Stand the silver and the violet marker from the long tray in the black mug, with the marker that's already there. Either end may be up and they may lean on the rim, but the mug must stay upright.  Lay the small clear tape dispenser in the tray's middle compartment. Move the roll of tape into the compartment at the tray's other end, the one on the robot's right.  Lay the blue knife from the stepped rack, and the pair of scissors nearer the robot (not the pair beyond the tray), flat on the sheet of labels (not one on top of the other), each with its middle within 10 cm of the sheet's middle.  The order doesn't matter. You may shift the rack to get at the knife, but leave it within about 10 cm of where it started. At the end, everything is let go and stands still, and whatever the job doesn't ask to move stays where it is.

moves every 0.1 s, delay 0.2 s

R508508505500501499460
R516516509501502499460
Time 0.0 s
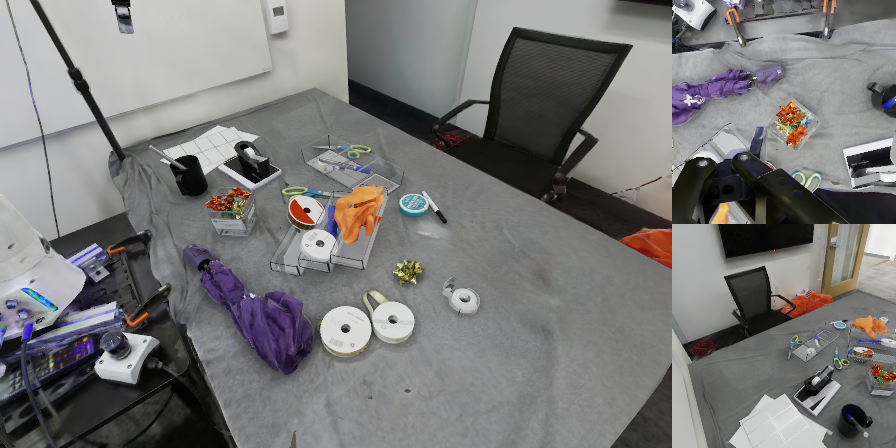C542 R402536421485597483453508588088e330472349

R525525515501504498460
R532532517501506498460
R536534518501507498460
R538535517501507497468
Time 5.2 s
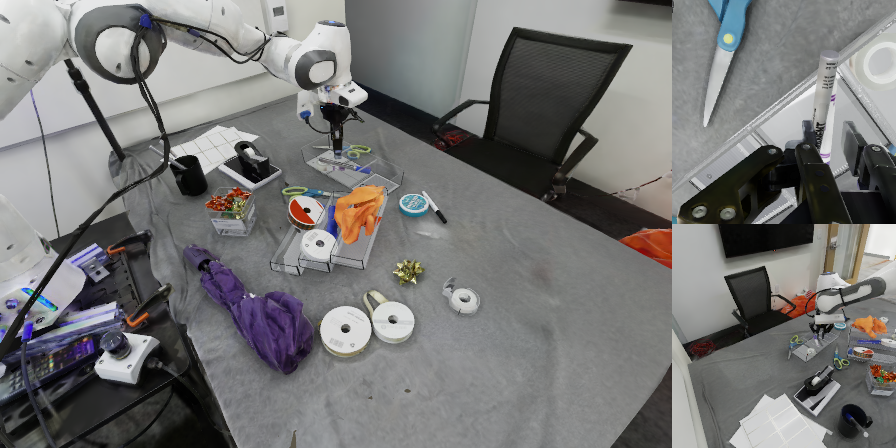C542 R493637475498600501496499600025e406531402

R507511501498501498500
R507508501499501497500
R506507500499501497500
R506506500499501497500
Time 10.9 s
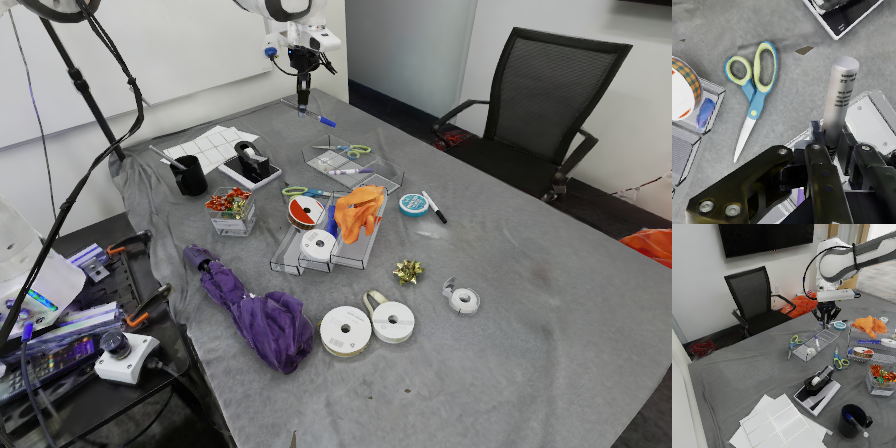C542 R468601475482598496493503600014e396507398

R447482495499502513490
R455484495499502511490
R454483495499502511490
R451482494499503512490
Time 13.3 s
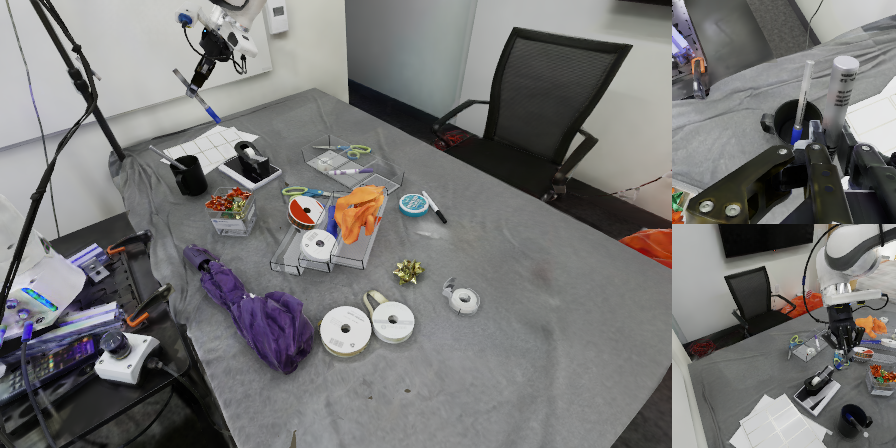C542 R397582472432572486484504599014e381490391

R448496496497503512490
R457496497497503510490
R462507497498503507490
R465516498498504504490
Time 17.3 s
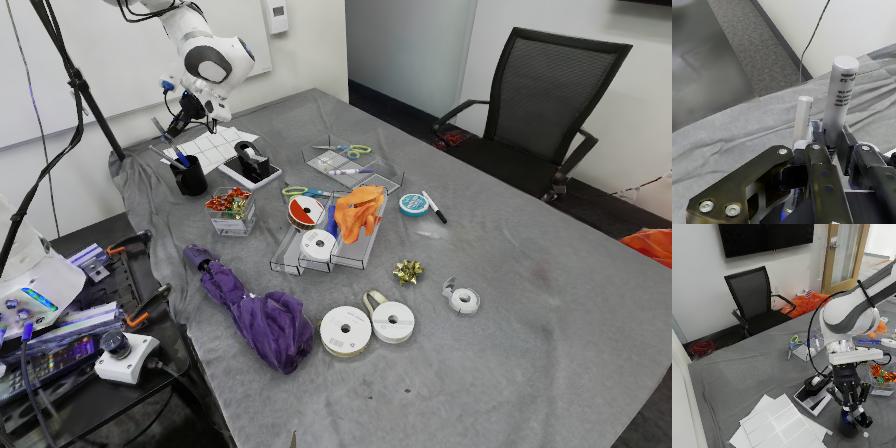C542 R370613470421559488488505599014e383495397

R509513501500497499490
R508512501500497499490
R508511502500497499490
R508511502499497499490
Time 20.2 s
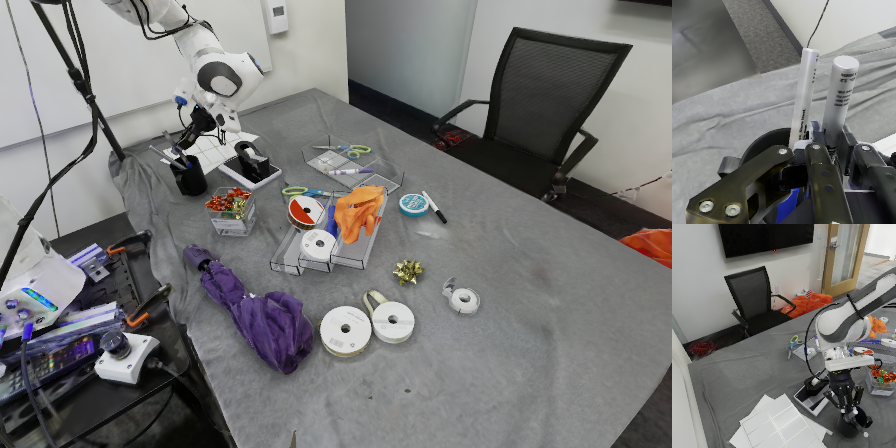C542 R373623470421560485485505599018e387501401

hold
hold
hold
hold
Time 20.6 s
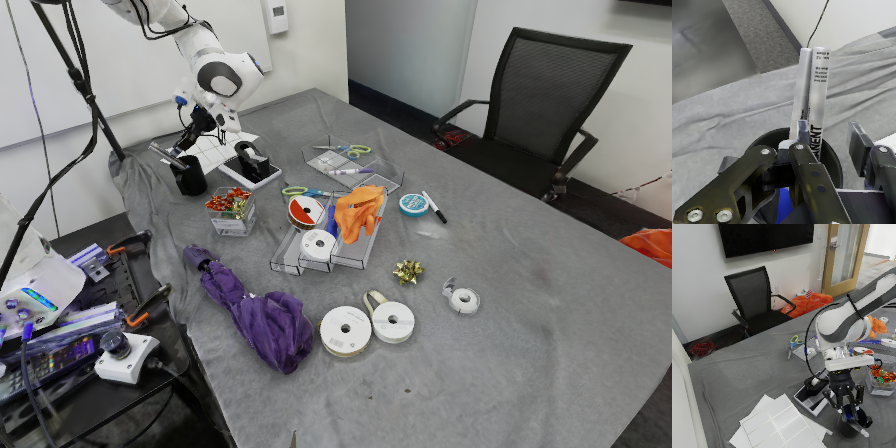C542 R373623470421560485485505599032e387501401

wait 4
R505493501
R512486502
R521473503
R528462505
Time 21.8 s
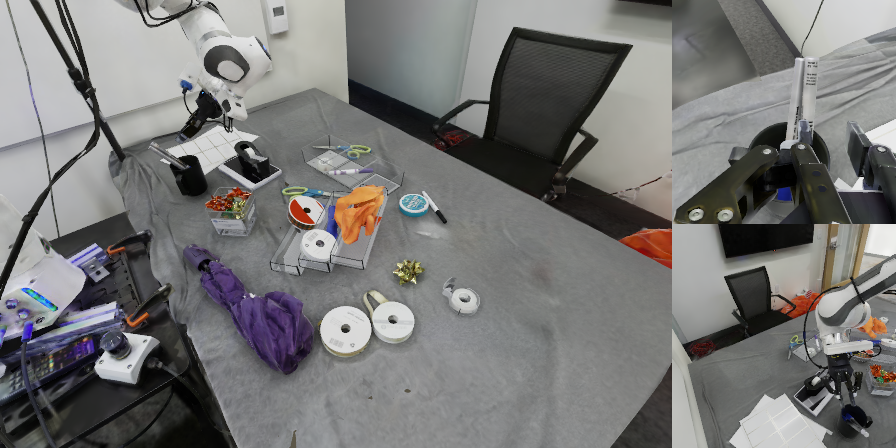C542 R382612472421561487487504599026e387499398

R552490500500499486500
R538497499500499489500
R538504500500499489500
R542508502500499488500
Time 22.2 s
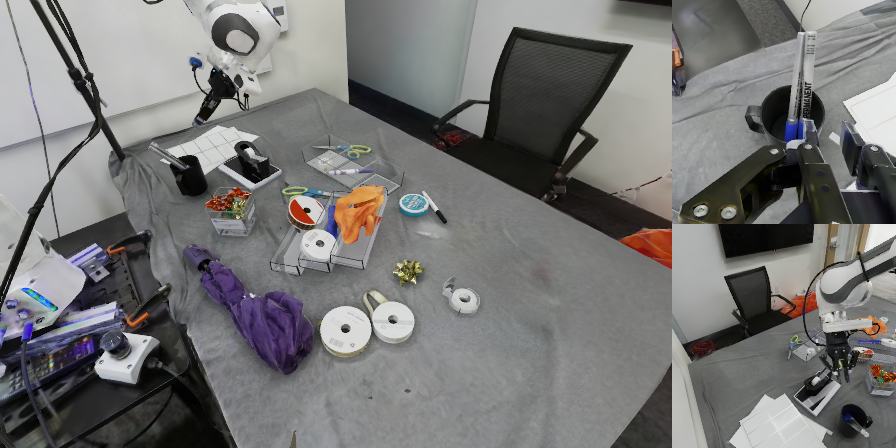C542 R397603473429570489488504599023e386496395

R549511503501500486500
R541511505501500488500
R543514506501500488500
R545517507501500487500
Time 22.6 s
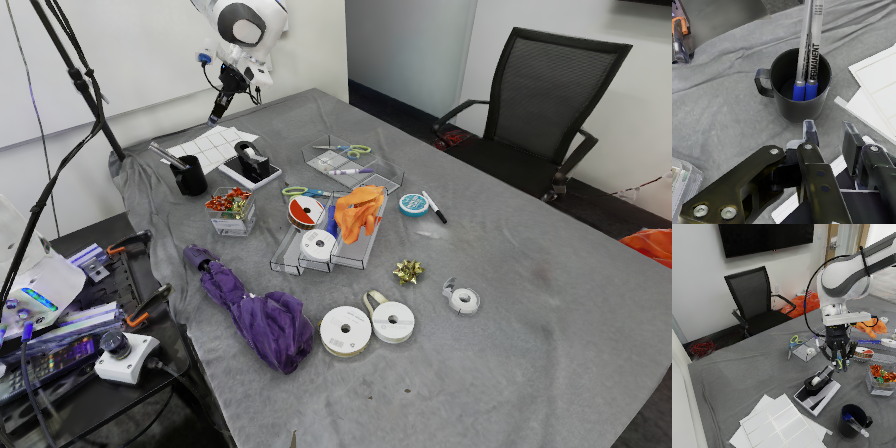C542 R406603472436576489489505599023e386496394

R551521508501500486500
R541519508501499488500
R542521509500499488500
R545523509501499488500
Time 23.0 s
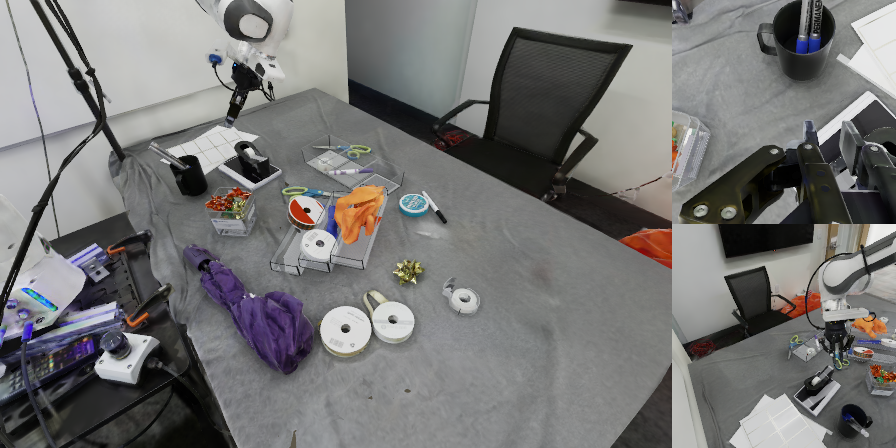C542 R419605472446584492491504600023e387496394

R551524510501499486500
R542521509500499489500
R543521509500499489500
R546522510500499488500
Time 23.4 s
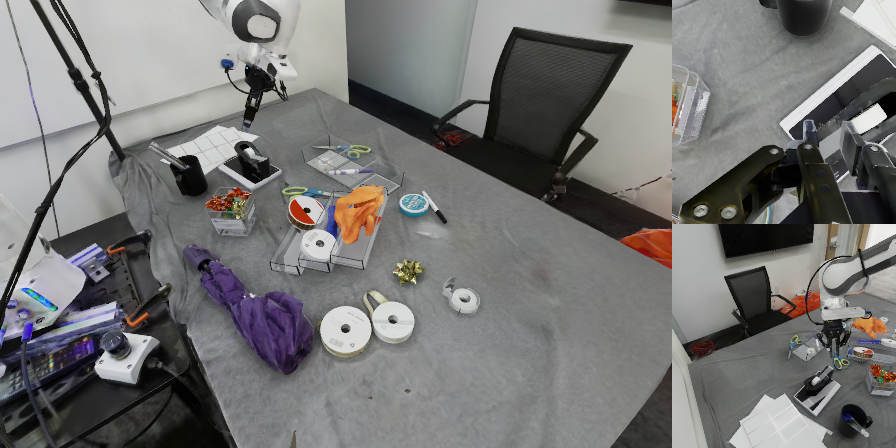C542 R431609472455589493493504600023e389498395

R551524510501499486500
R542521509500499488500
R543522509500499488500
R546522510500499487500
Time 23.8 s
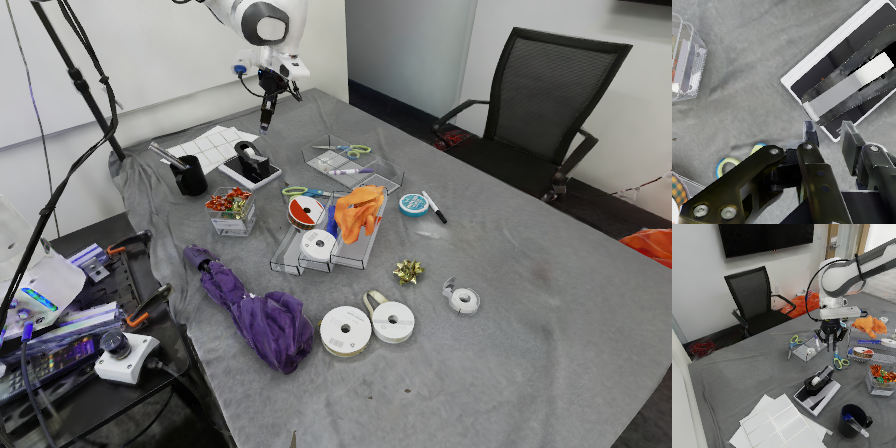C542 R443612473464593495495503600023e391501397

R551523510500499486500
R542521509500498489500
R543521509500498488500
R546522510500498487500
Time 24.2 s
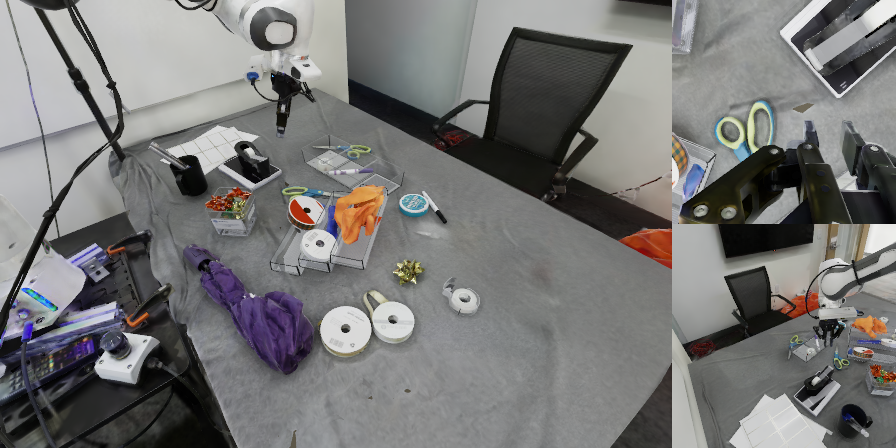C542 R454616473474596496496503600023e393504398

R552523510500499486500
R542521509500499488500
R544521509500499488500
R546522509500498487500
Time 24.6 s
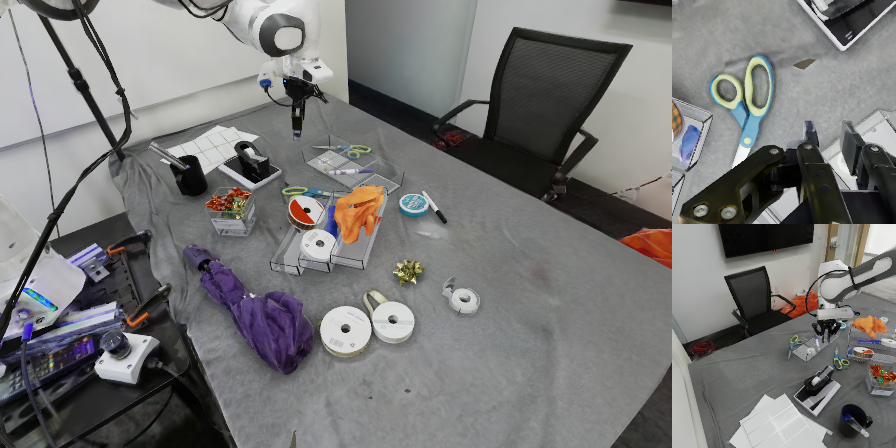C542 R466619474484599498497502600023e395508399

R551522510500498486500
R542520510499498488500
R543522510499498488500
R546523511499498487500
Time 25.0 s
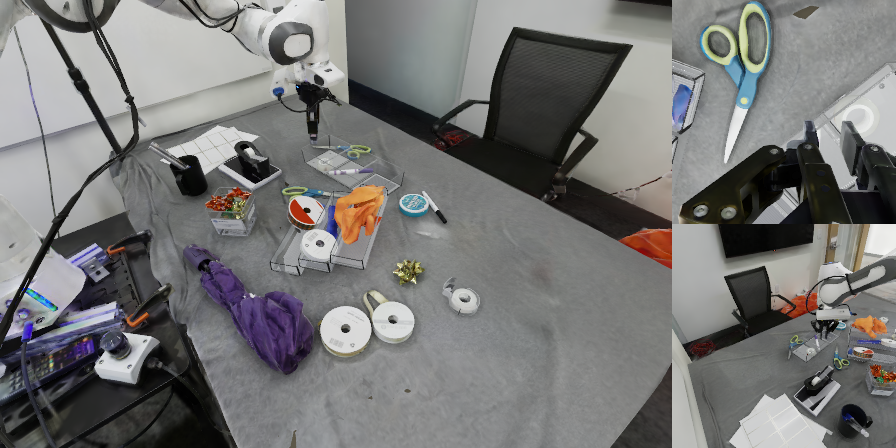C542 R477623474493600499498501600023e398513401

R552524511500499485500
R542521510500498487500
R539528510499498488500
R537534510499498489500
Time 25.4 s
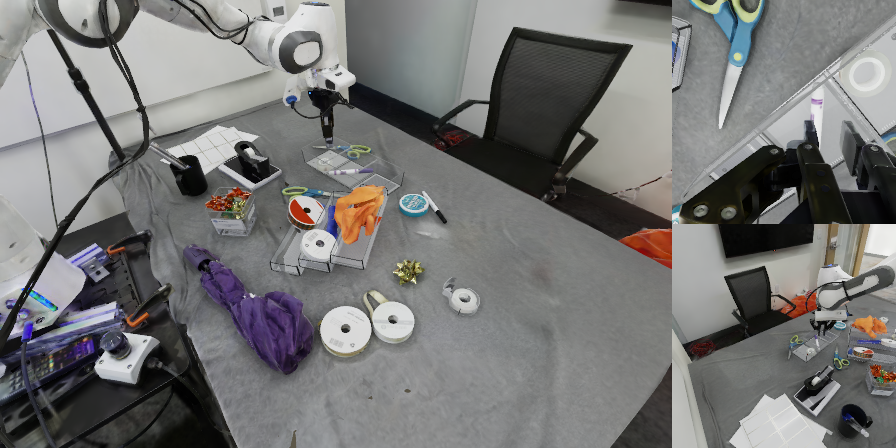C542 R489627475503600500500500600023e400519403

R530530510499498490500
R523538510499497492500
R517541510498497493500
R513536509498497494500
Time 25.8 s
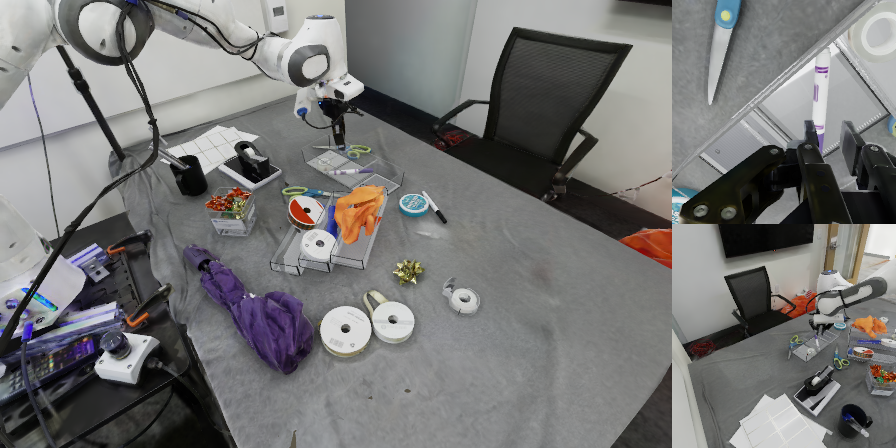C542 R497633475510599501501499600023e403527404

R511534509498497495500
R509531508498497495500
R508528508498497495500
R508524507498497495500
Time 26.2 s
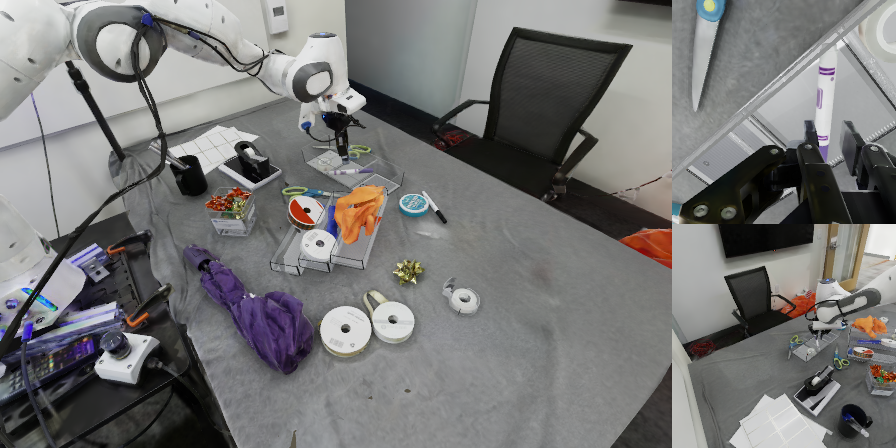C542 R499642475512599501501499600023e404533405

R506521507498497496500
R506519506499497496500
R505516506499497496500
R504516505499497496500
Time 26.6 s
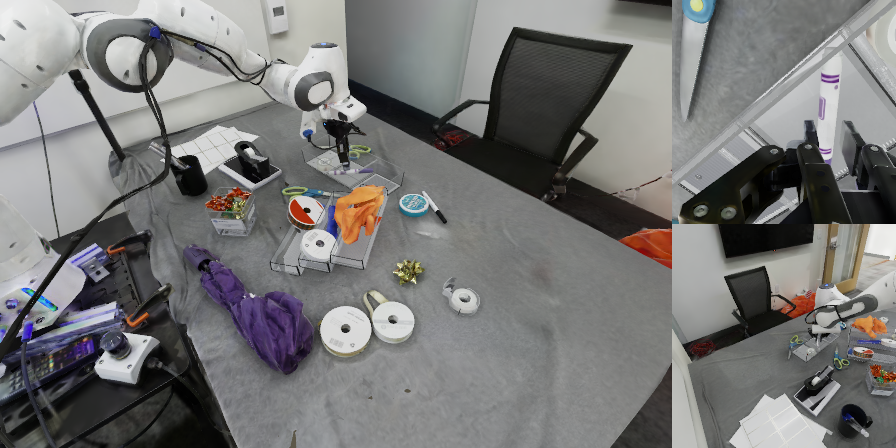C542 R499647476512599501501499600023e405537406

R503516504498497496500
R503516504498497496500
R503516504498497496500
R503514504498497496500
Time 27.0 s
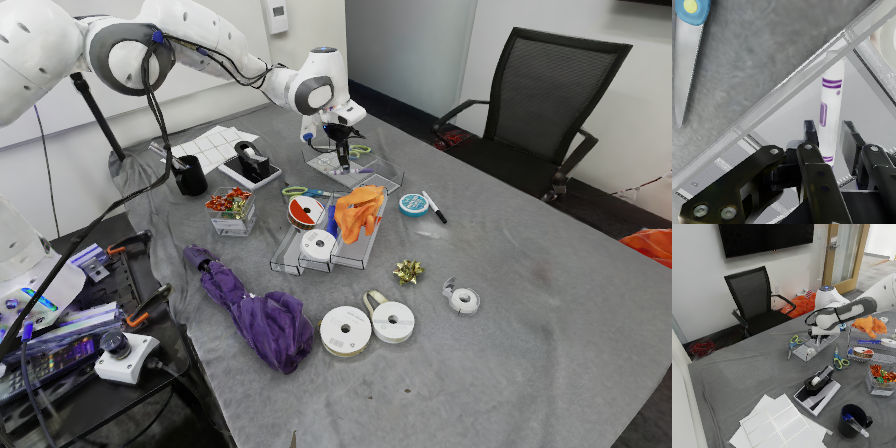C542 R499650476512599501501499600023e405539406

R504511504498497496500
R504509505498496496500
R504508505499496496500
R504508505499496496500
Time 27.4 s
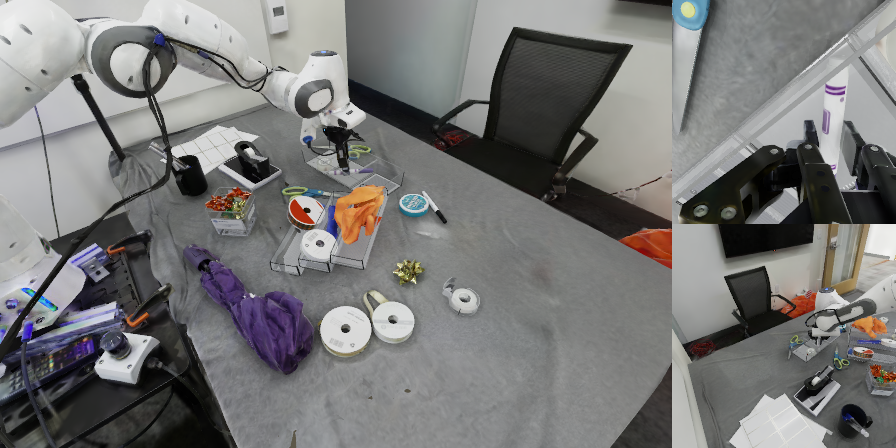C542 R499652475512599501501499600023e405540406

R504509504498496496500
R503508503498497497500
R502506503499498497500
R503503503
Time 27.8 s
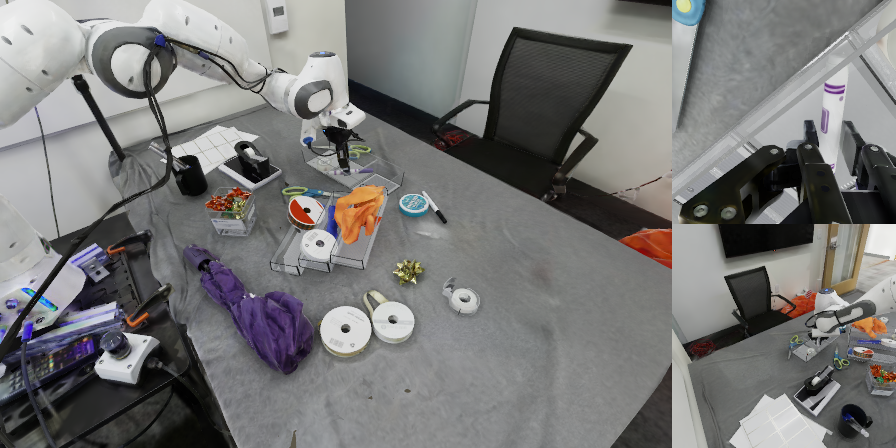C542 R499652476514599500500500600023e405540407

R502500501
hold
hold
hold
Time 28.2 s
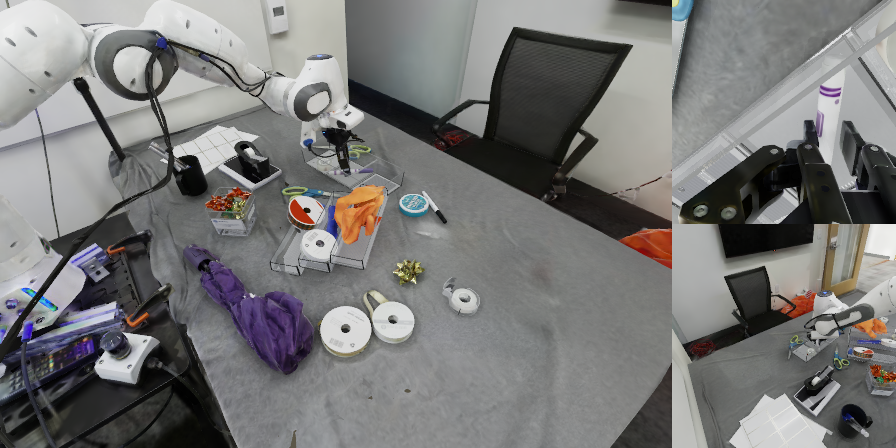C542 R500654477516599500498500600023e405542408

hold
hold
R500500499500500501478
R500500499500500501478
R500500499500500501480
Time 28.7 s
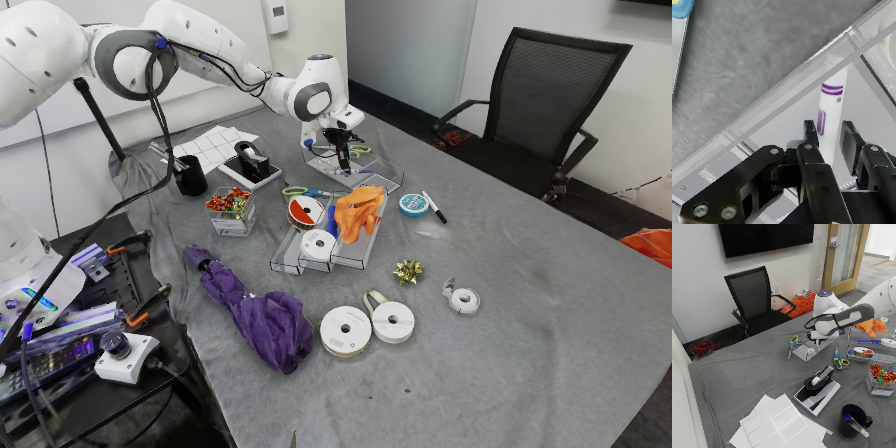C542 R500654477516599500498501600021e405542408

R499500499500500501487
R499500500500500501487
R499500500500500501487
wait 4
R497492498
R496483497
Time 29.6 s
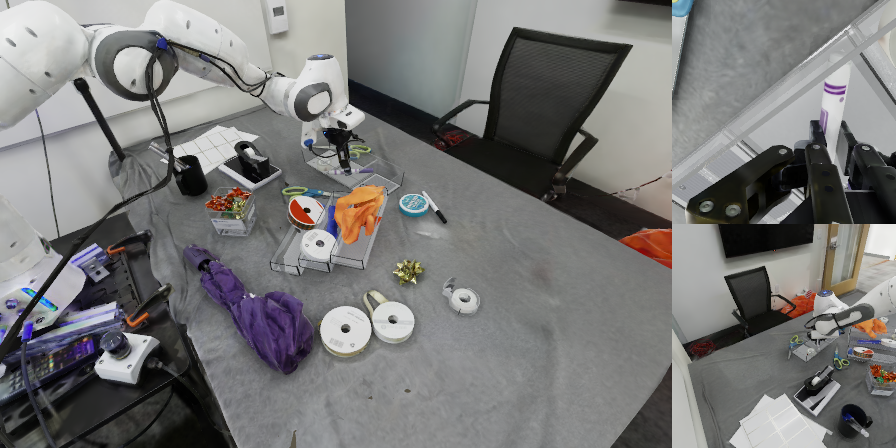C542 R500654477516599500498500600014e405542408

R496466497
R496450497
R488436495499499503490
R480430493499499505490
R464429489498499510490
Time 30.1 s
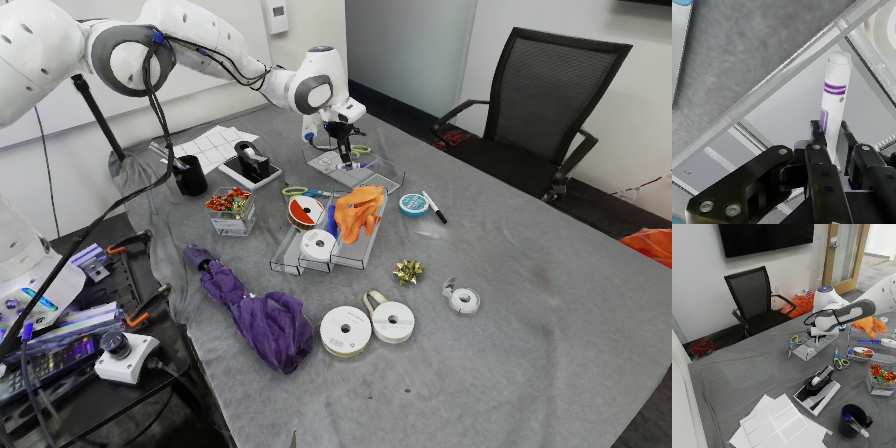C542 R502647478517599501499500600014e404538407

R450430486498498515490
R440433485498498519490
R434436484498498520490
R431440484499498521490
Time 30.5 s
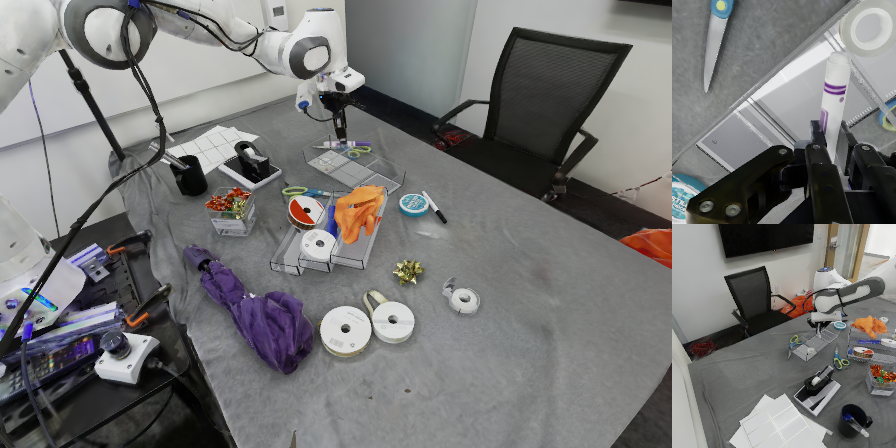C542 R496627477509600499499501600014e402526405

R428443484499498522490
R432454484499498521490
R436463485499498520490
R441472486500498518490
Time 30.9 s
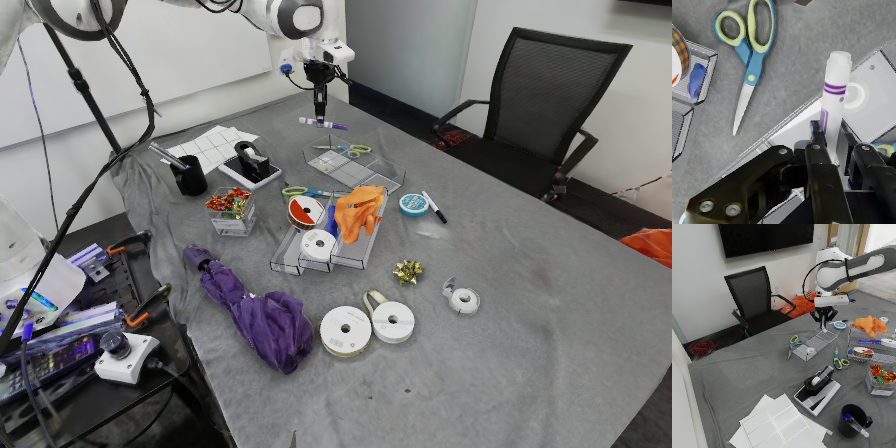C542 R480609475489599496498503600014e399515401

R455482489500498513490
R455484489500499514490
R451483489500499515490
R445481489500499517490
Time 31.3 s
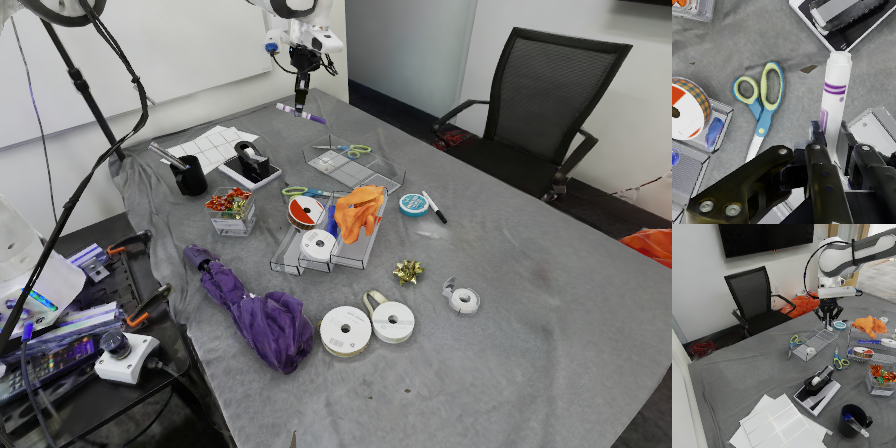C542 R466600472473596495496504600014e397509399

R456483490501499513490
R455482490500499513490
R451481489500499515490
R445480488500499517490
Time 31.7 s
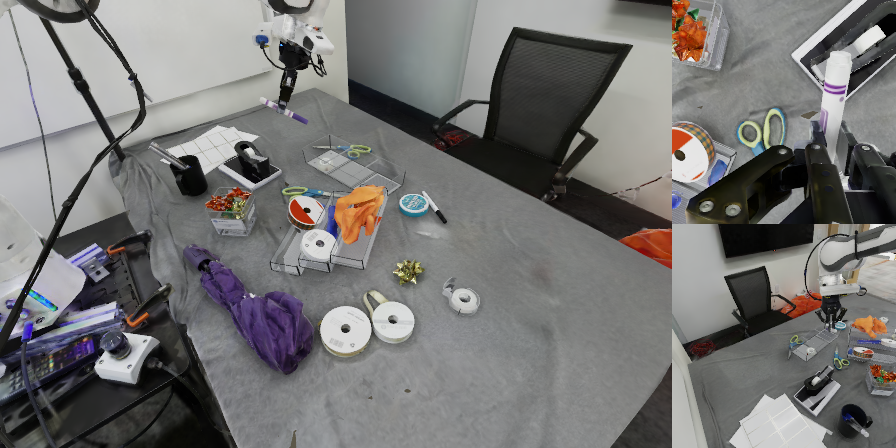C542 R455596471460591493494505600014e397508397

R456484490500500513490
R455484489500500513490
R452482489500500515490
R446480488500500517490
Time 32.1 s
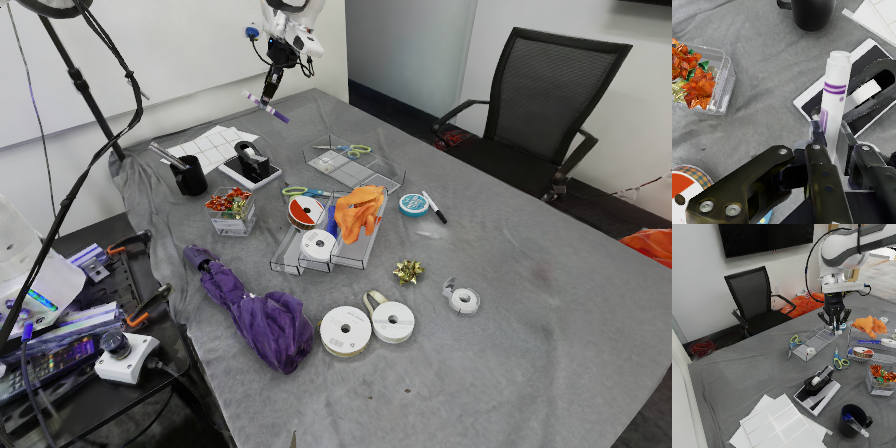C542 R444592469447585492492505600014e396506396

R456484490500501513490
R455484489500501513490
R451483488499501514490
R445481488499501517490
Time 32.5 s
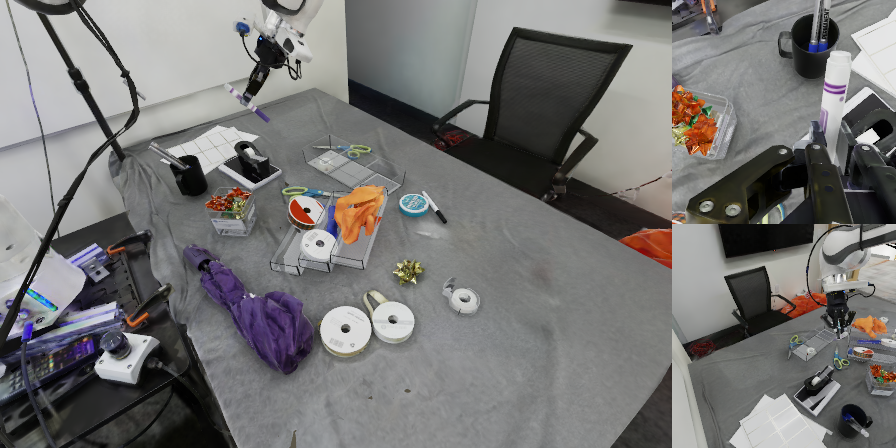C542 R433588468436576490491505599014e395504395

R456485489499501513490
R455487489499501513490
R452487489498502514490
R445486488498502517490
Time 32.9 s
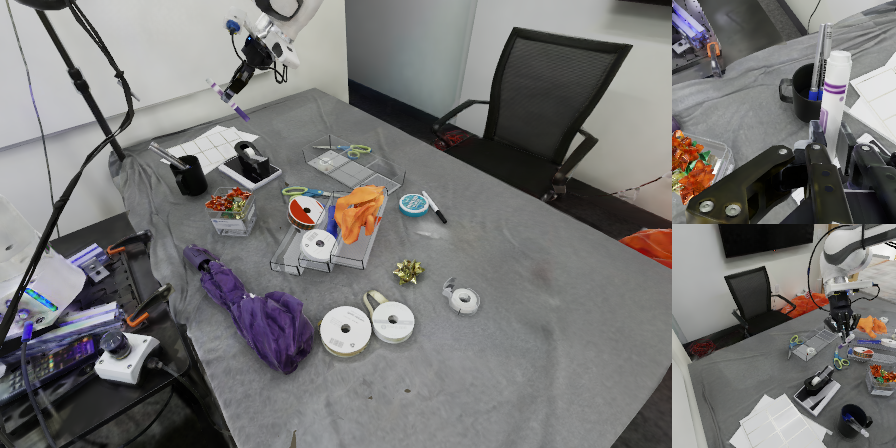C542 R421584466426566489489504599014e395502394

R442488487498502518490
R440491487497502518490
R441493486497502518490
R443502486497502515490
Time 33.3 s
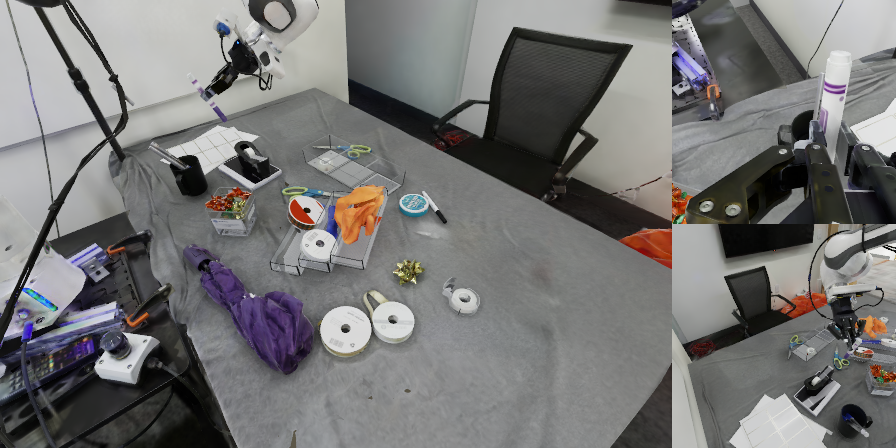C542 R410582465417555487487503599014e394501393

R446511486498502513490
R448516487498502511490
R452524488499503508490
R456531491500504504490
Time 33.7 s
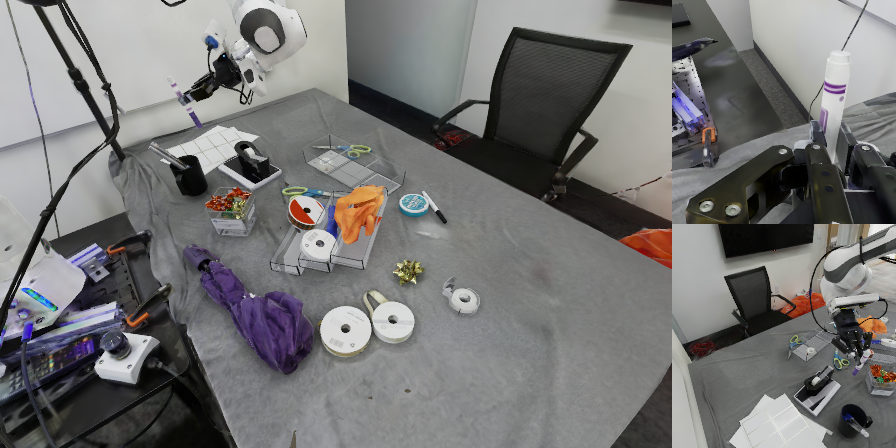C542 R394583462409538485485504599014e393501393

R460534493500504502490
R468528494500504500490
R473526495500503500490
R477524497500503499490
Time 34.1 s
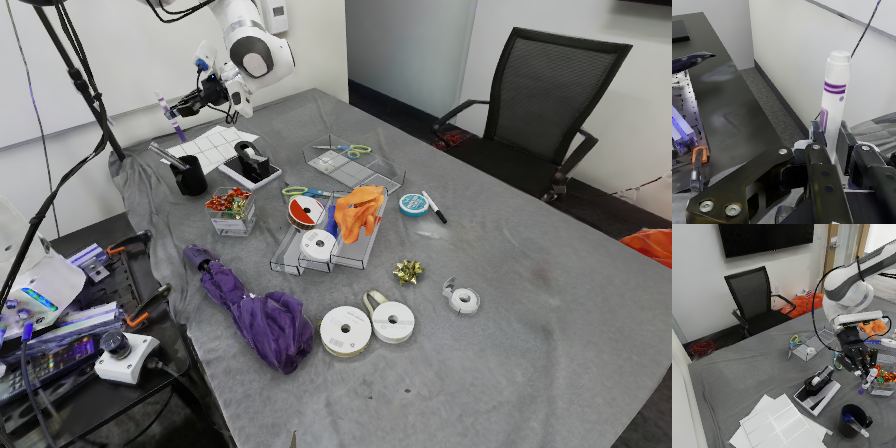C542 R384591460406531484484504599014e393501394

R480523498500504499490
R482521499500504499490
R485517499500503499490
R488516499500503499490
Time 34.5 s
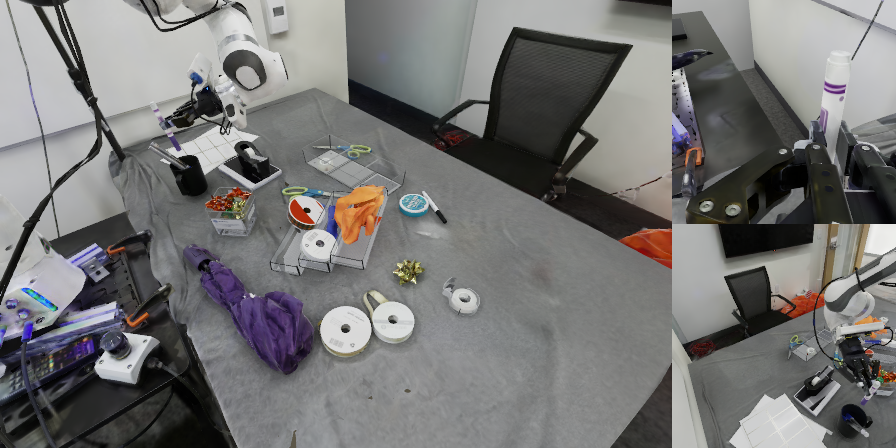C542 R379597459406530484484504599014e393501394

R490515500500503499490
R491515500500503499490
R492516499500503499490
R492517499500503499490
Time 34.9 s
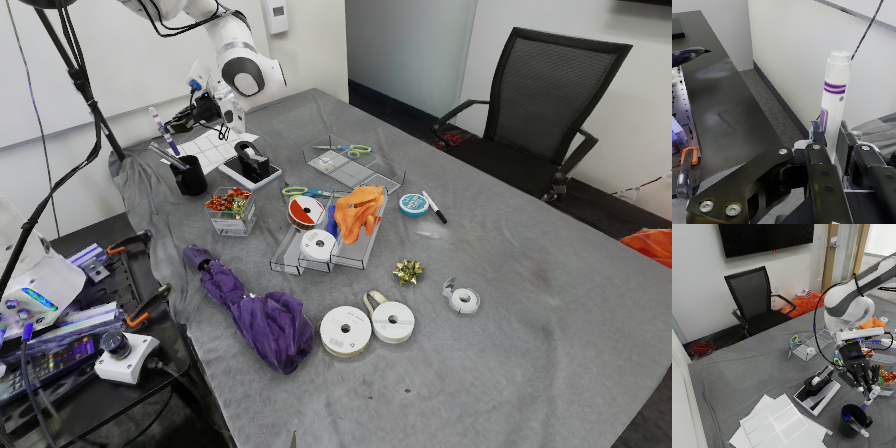C542 R377600459406530484485504599014e393502395

R493516499500503498490
R493513499500503498490
R493510499500503498490
R494507499500502498490
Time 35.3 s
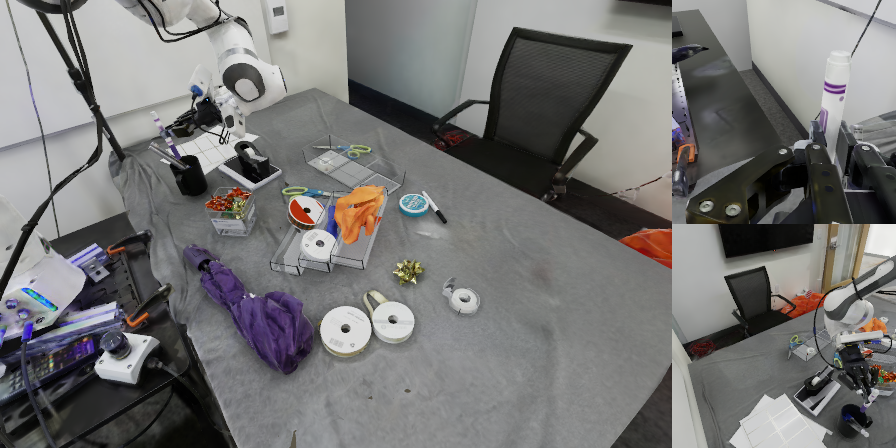C542 R377603459406529485485503599014e394503396

R494506499500502498490
R494506499500502498490
R494506499500503498490
R494505498
R495503498
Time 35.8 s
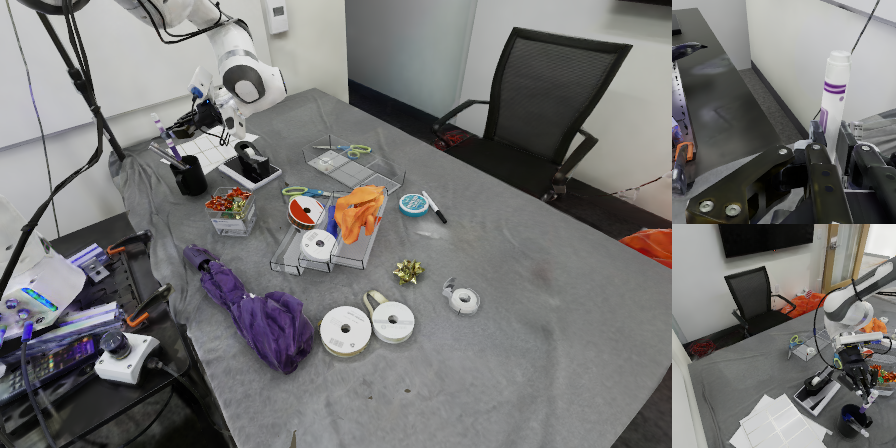C542 R377604459406530485486503599014e394504396

R497500497
R499497498
R500496499
R500497499
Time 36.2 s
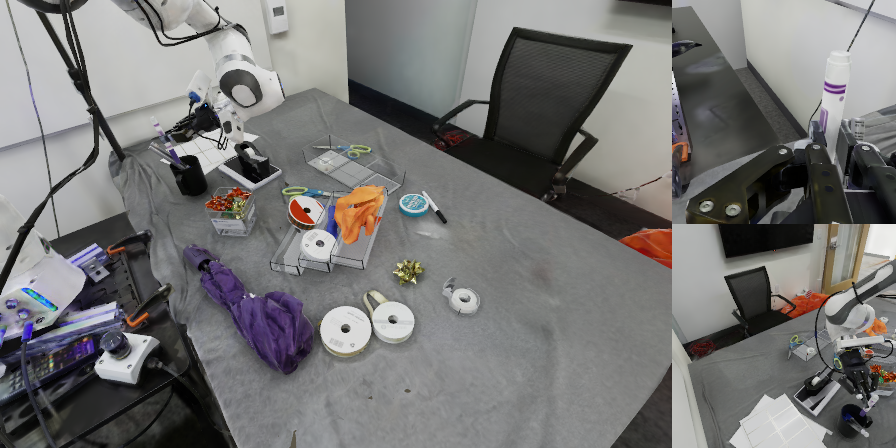C542 R375606459406530487487503599014e394503396

R500498500
hold
hold
R500502500
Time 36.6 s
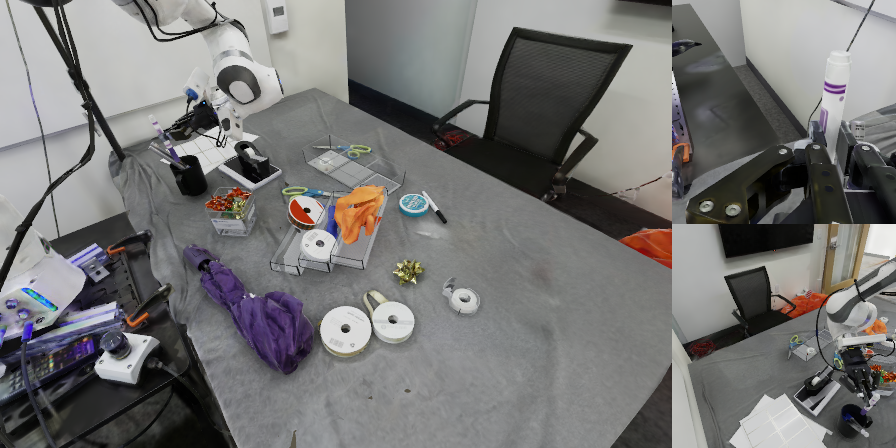C542 R375604458406531487488503599014e392501395

R500502501
R501502501
R501501501
R501508500
R501515498
R502525498
R503533497
R504536498
R505534498
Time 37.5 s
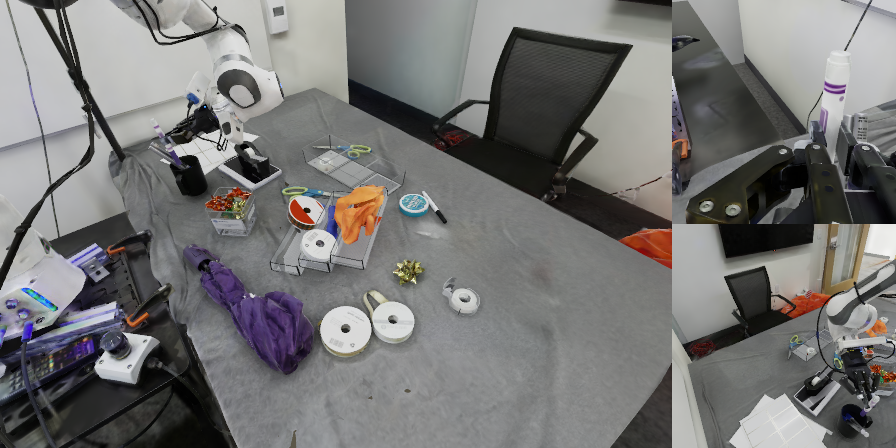C542 R376608458406532488489503599014e393503396

R506529500
R507520501499497500490
R508516502499497499490
R508514502499496499490
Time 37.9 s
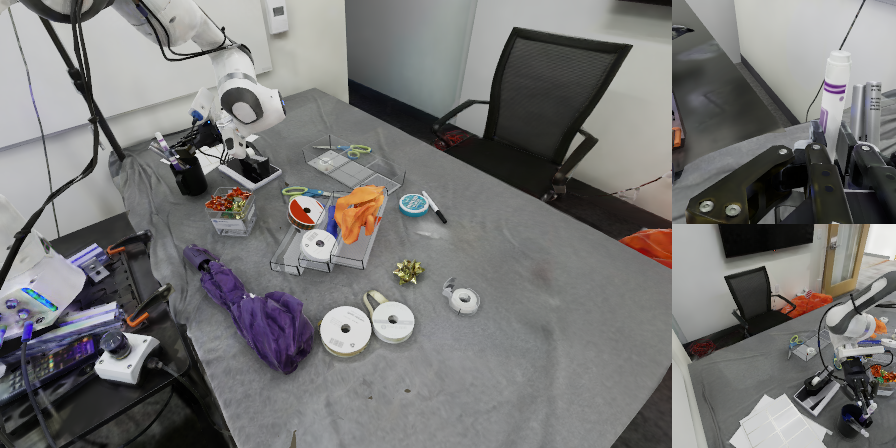C542 R375616457405531490490503599014e396507398

R508514501499496499490
R508515501499497499490
R507515501500497499490
R507515500
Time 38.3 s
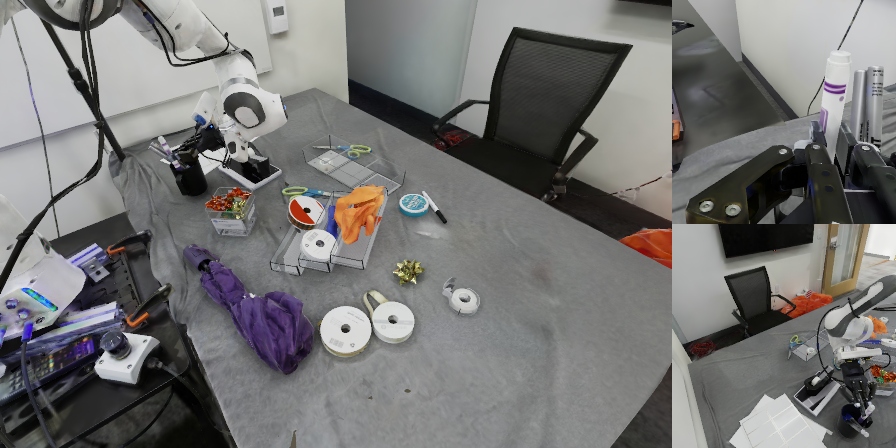C542 R376620457405531489490503599014e397510399

R507515500500497500490
R507512500499497500490
R506510500499497500490
R506507500499497500490
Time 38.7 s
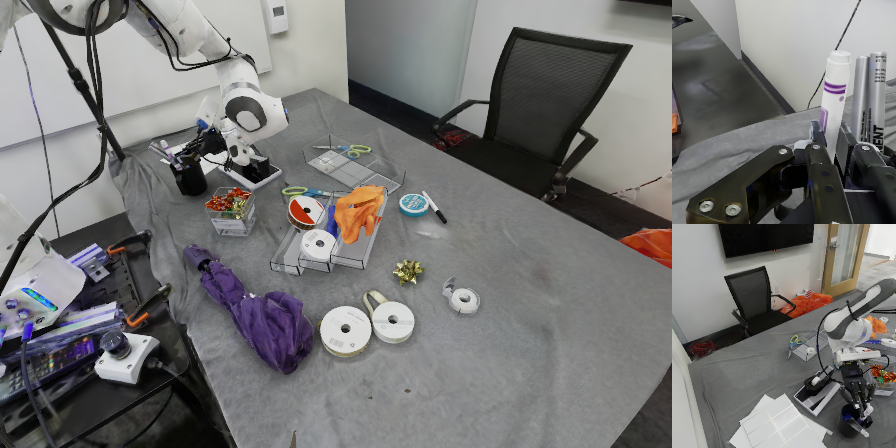C542 R376623457405531489490503599014e398511400

R506505500500497499490
R505504500500497499490
R505504500500497499490
R504504500
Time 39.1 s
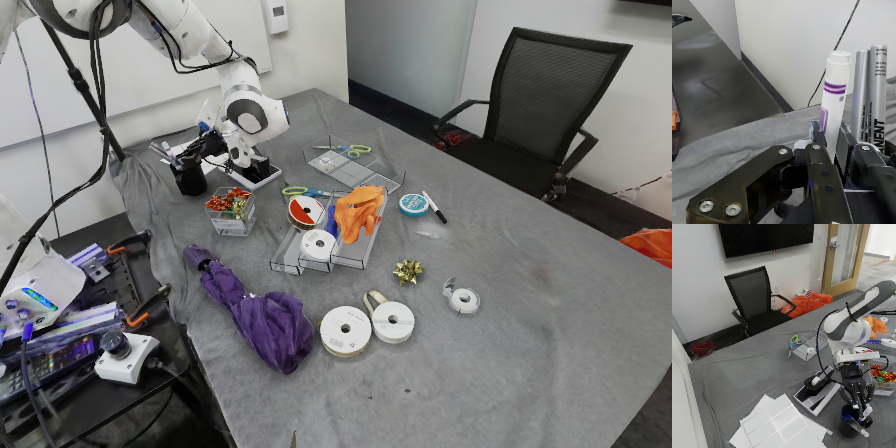C542 R377624457405531489490503599014e398513400

R502503500
hold
hold
R499497500
